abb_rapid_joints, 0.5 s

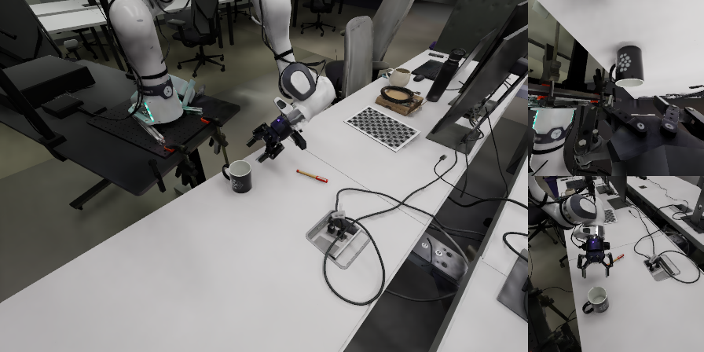R joints 53 55 -39 -112 0 110 142, 415 -21 145, -51 -66 -56, 80 -61 -1, 87. Camera 741 -531 681, -32 60 -73, 88 48 0
MoveAbsJ [53.2,54.6,-38.6,-111.5,-0.1,109.8,141.9], vmax, fine, tool0;
g_MoveTo 86.9;

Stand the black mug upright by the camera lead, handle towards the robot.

Stop;
